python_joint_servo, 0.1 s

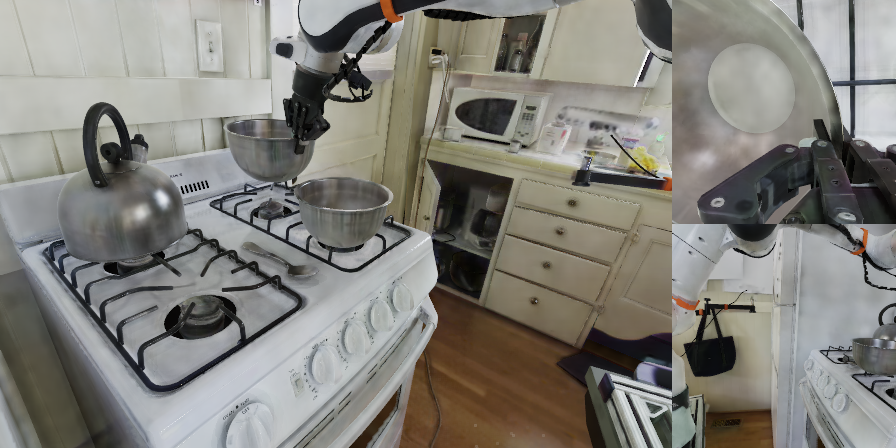R joints -23 34 4 -70 -3 121 -85, 752 -278 161, 29 -9 -95, -87 40 -30, 8. Camera 400 379 330, 33 -84 -42, -92 -38 4
arm.servo_j([-0.407, 0.591, 0.072, -1.218, -0.045, 2.108, -1.491])
arm.gripper.move(0.008)

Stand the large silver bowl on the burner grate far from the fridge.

arm.servo_j([-0.387, 0.693, 0.061, -1.081, -0.061, 2.033, -1.457])
arm.gripper.move(0.000)
